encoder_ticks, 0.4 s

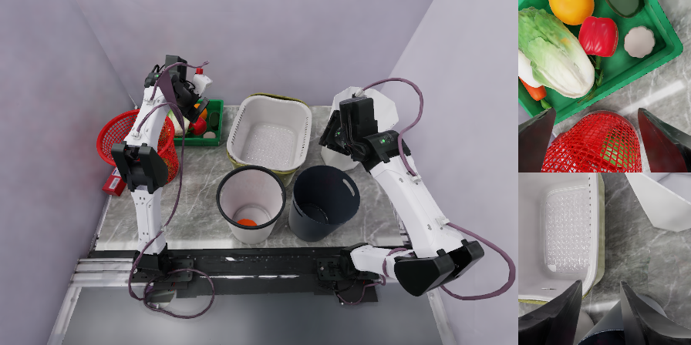R joints 18 72 81 -49 16 33, 328 -225 304, 78 -3 -63, -24 -94 -25, 41. L joints -8 130 137 -63 0 33, 536 258 207, 55 -7 -83, -55 -78 -30, 87. Camera -124 6 864, 51 -2 -86, -1 -100 2
2249,2872,2966,1485,2234,2419,41,1955,3530,3603,1336,2045,2420,87

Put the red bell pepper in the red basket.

2249,2872,2966,1485,2234,2419,42,1935,3604,3632,1417,2038,2515,88
